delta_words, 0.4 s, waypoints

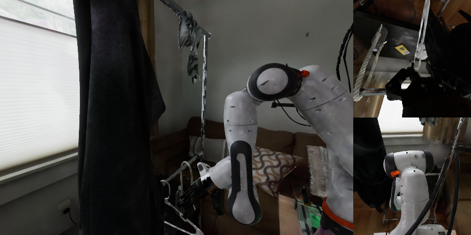R 24 507 570, -64 73 25, -37 0 -93, 42. Camera 840, 0 19 98, 100 -1 0

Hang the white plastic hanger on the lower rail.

R right 33 up 77 near 12 tipnear 5 cw 1 tipright 11 open 1
